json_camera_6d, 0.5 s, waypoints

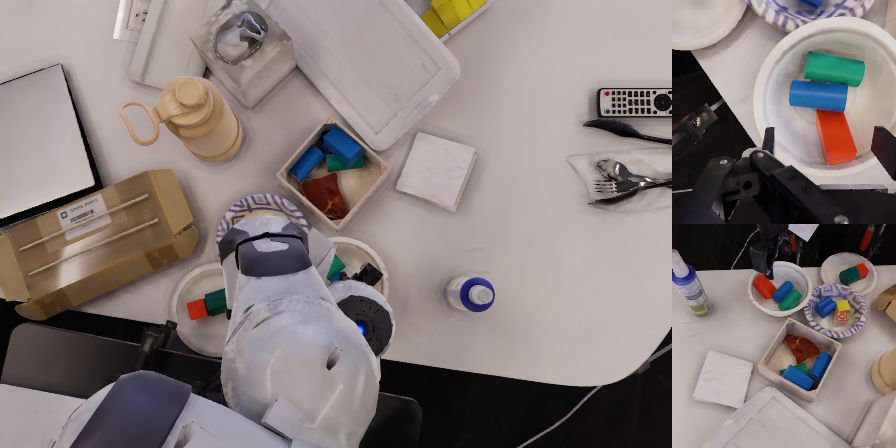R 4 117 1064, -6 3 100, 63 -77 6, 76. Camera 1177, 0 -8 -100
{"arm": {"position": [0.004, 0.117, 1.064], "rotation": [-0.770, -0.637, -0.031, 0.635, -0.770, 0.062], "gripper": 0.076}}

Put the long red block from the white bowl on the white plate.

{"arm": {"position": [0.043, 0.117, 1.073], "rotation": [-0.830, -0.543, -0.126, 0.539, -0.840, 0.072], "gripper": 0.076}}
